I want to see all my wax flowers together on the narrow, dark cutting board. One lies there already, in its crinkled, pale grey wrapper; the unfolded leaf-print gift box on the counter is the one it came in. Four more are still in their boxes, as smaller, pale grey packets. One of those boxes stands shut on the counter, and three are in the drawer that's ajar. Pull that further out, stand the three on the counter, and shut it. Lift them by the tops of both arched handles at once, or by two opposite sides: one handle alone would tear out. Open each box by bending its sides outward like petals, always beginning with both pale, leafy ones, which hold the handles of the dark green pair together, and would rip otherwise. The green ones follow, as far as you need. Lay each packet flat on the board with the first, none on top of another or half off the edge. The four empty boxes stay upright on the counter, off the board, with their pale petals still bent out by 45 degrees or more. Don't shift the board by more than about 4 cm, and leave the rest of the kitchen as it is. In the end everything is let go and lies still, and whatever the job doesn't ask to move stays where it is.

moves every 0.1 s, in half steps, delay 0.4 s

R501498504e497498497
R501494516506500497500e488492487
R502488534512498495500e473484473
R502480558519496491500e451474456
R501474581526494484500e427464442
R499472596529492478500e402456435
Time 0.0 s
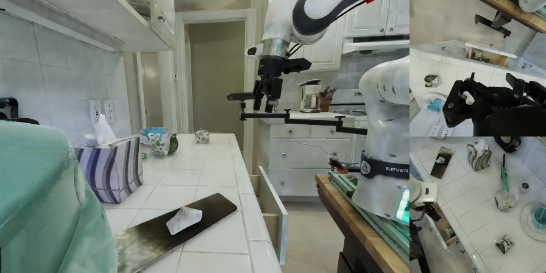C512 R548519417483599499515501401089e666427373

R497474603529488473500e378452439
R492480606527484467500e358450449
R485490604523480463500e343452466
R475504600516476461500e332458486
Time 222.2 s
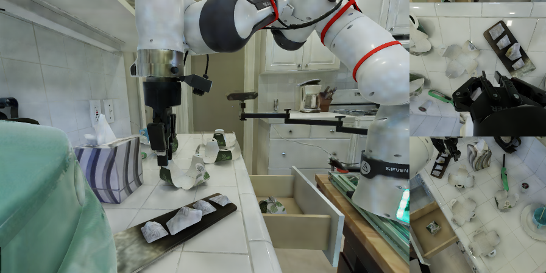C512 R478537360495600506484505401034e579441420

R510500564504562519500e543482512
R509498557504554519500e539484507
R505498547505546517500e534484504
R504496534505536514500e527486502
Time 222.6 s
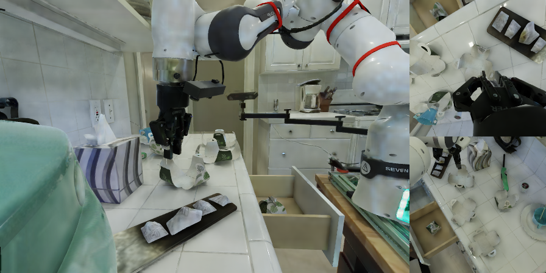C512 R481538373492599511448505415034e586440424

R499496520504524513500e518488499
R495494510504514510500e513490496
R491492502504508510500
R490492501504504510500
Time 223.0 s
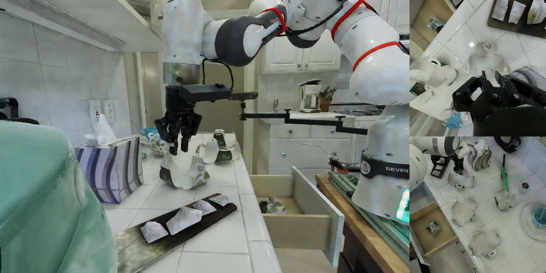C512 R483539382491599513428503431034e591439426

R489492500504502510500
R490492501504502510500
R493494501503502506500
R496496501
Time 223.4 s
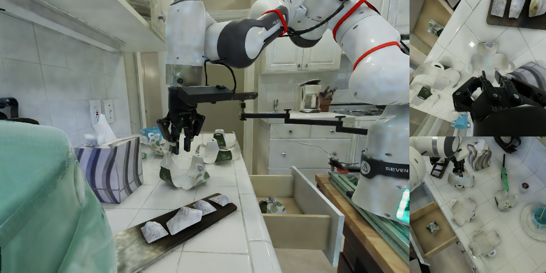C512 R484539383491599514424502435034e592438426

hold
hold
hold
hold
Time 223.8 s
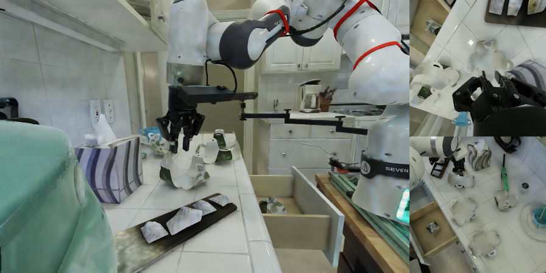C512 R483538383488598516424501435034e593438426

hold
R496530504
R491558508
R491558505
R484570506
R477574508
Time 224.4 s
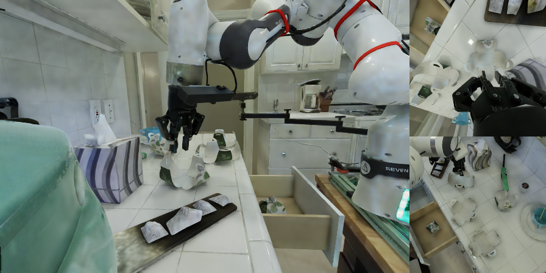C512 R483538383487598516424500436034e593438425

R467570514
R457566521
R449548525
R447534525
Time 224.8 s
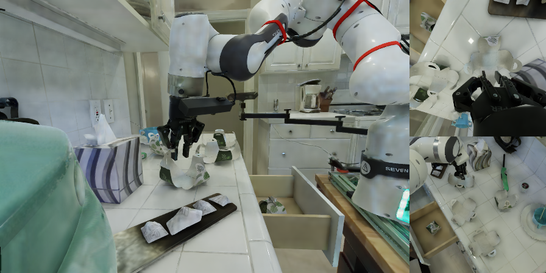C512 R482547387486597518423501436034e590440426

R444526530496498498500
R443522536496496498500
R443522547496494496500
R443522553496494496500
